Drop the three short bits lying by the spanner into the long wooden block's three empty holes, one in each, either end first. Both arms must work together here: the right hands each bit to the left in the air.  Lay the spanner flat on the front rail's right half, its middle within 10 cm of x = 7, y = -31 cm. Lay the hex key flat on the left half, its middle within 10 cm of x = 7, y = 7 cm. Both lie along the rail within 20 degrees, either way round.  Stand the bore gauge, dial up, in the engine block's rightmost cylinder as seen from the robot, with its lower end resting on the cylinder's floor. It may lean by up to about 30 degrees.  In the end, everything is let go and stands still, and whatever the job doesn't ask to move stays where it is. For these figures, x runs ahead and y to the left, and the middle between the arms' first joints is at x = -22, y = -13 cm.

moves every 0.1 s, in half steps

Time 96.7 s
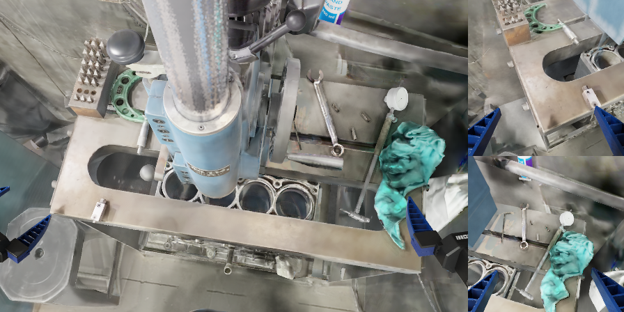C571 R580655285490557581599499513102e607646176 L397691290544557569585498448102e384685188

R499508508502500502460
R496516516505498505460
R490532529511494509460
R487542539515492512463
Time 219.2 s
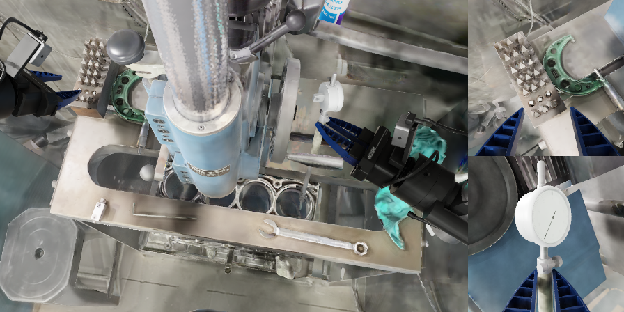C571 R536671324418498557552535578016e609651223 L412684350538578550580500440050e378622250

R490494499
R488494499504496502490
R488496499
R492496499
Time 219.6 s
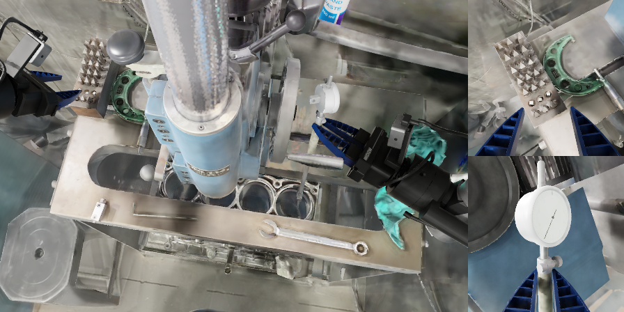C571 R535672324417497555551534579016e609652223 L412684350538578550580500440050e378622250

R496494500
R498492500
R496490500
R496490500
R496490500
R496492500
R498492500
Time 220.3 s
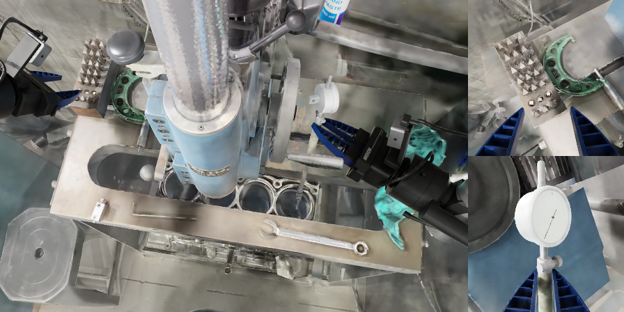C571 R535672324417496555551534579016e609652223 L412684350538578550580500440050e378622250

R498494500
hold
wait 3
R500504498
R499508496
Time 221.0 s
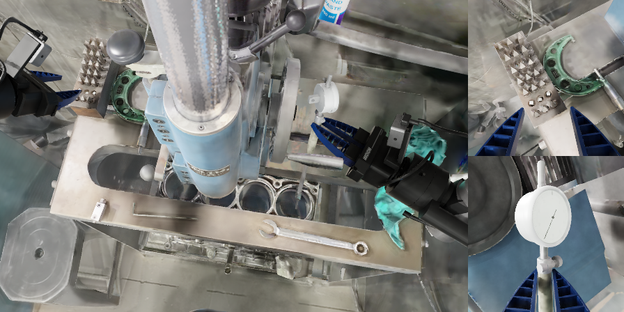C571 R534671324417496555551534579016e609652223 L412684350538578550580500440050e378622250

R498508498
R498510498
R499512496
R499514496
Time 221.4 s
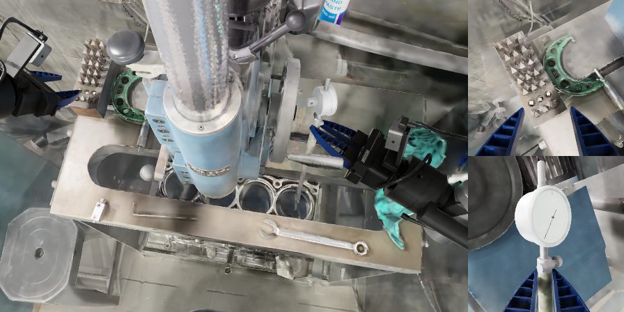C571 R534673323417496555551534579016e609653223 L412684350538578550580500440050e378622250

R499510496
R499510496
R497512496
R497514496498500498490
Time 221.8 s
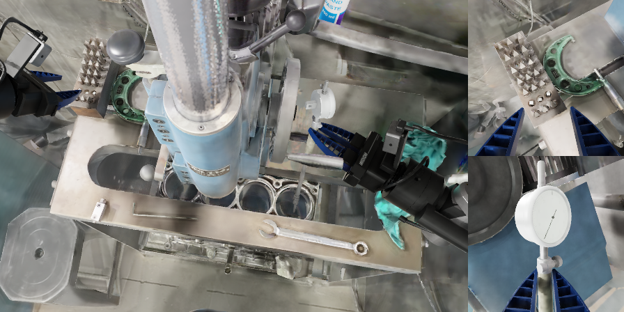C571 R533674322417496555551534579016e609654223 L412684350538578550580500440050e378622250

R499510496
R499512496
R499514496
R499516494
